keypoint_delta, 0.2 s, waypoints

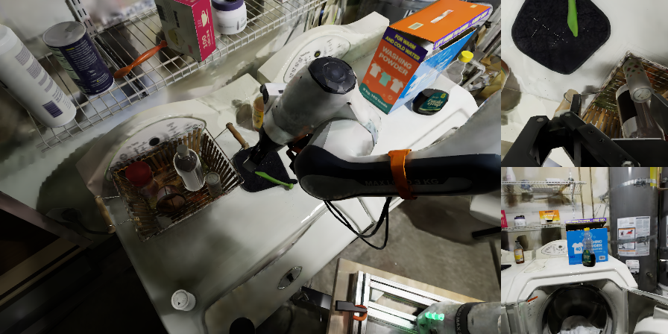R 11 582 381, -31 93 21, -52 1 -85, 66. Camera 782, 0 86 51, 100 0 0

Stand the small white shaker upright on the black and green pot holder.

R435505493493503489506500491
